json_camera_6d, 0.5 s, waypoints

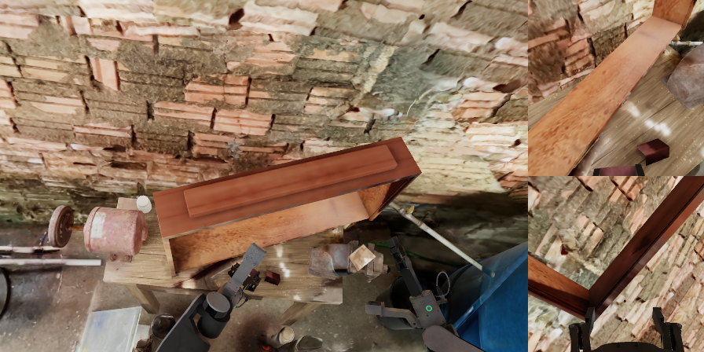R 339 175 983, -36 -90 24, -43 -7 -90, 70. L -42 278 1104, 28 -14 95, 82 54 -16, 44. Camera 1179, 13 -48 -87
{"right": {"position": [0.339, 0.175, 0.983], "rotation": [-0.828, 0.427, 0.364, -0.432, -0.070, -0.899], "gripper": 0.070}, "left": {"position": [-0.042, 0.278, 1.104], "rotation": [0.496, -0.827, -0.264, 0.823, 0.545, -0.163], "gripper": 0.044}}

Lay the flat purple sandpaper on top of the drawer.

{"right": {"position": [0.339, 0.175, 0.984], "rotation": [-0.828, 0.426, 0.365, -0.432, -0.070, -0.899], "gripper": 0.070}, "left": {"position": [-0.041, 0.273, 1.099], "rotation": [0.496, -0.822, -0.279, 0.820, 0.549, -0.158], "gripper": 0.038}}
